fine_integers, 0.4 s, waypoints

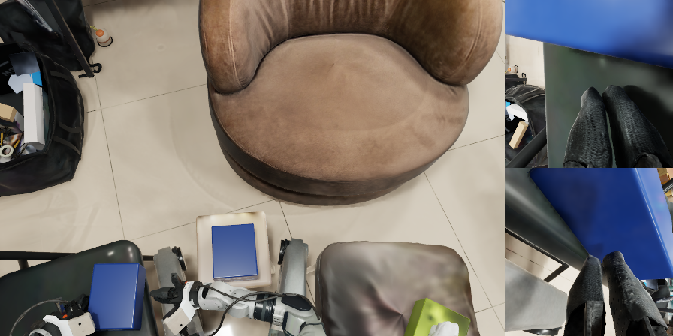R 178 201 478, 2 89 -45, 52 37 77, 0. L 164 384 470, 67 -24 -70, -74 -23 -63, 0. Camera 64 -18 1524, 40 0 -92, 2 -100 1
17848,20085,47779,-6850,-23720,-14727,0,16390,38402,47037,-20175,17397,-10398,0

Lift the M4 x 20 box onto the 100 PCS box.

17602,20602,47463,-6407,-24036,-14887,0,16744,38140,47856,-20000,16918,-11094,0
